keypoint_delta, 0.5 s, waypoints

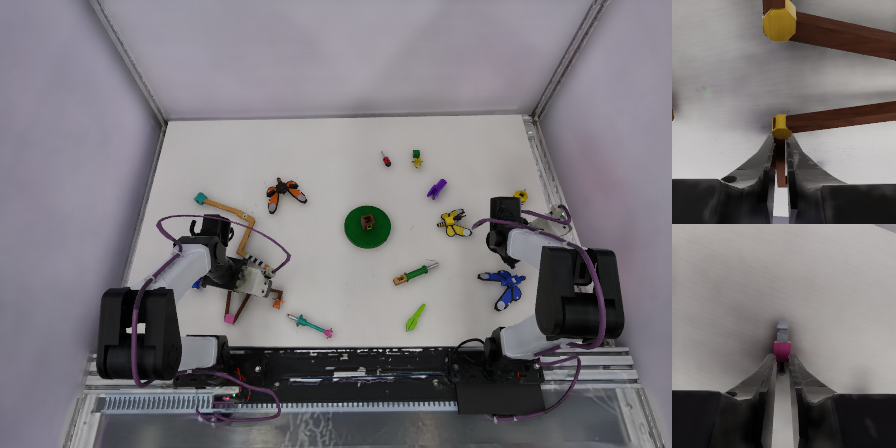R 427 949 425, 66 70 26, 34 2 -94, 11. L -314 950 367, 3 99 11, -24 11 -96, 7. Camera 968, -3 88 48, 100 3 0

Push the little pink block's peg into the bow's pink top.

R493473501503502489496501510 L511465506501500504497502491
